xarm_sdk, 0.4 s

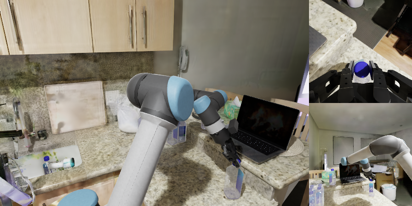R 572 -246 397, 18 -56 -81, -95 -31 0, 29. Camera -174 -468 882, 70 65 -31, 68 -73 0
arm.set_servo_cartesian([572.0, -245.9, 397.2, 179.7, -35.9, -71.6])
arm.set_gripper_position(289)

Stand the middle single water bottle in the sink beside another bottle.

arm.set_servo_cartesian([513.8, -155.8, 496.0, 180.0, -35.8, -48.1])
arm.set_gripper_position(3)
